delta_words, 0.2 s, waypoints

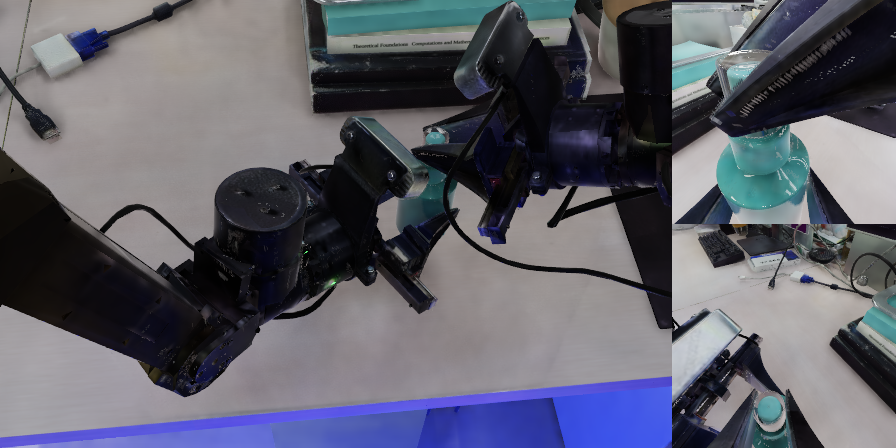R 77 466 380, -82 44 37, 42 2 91, 19. L 76 533 380, 78 20 60, 61 -1 -79, 45. Camera 617, 0 83 55, 100 0 0

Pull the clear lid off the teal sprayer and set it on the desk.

R left 1 up 5 away 1 tipaway 0 close 19 L down 1 tipright 1 close 45
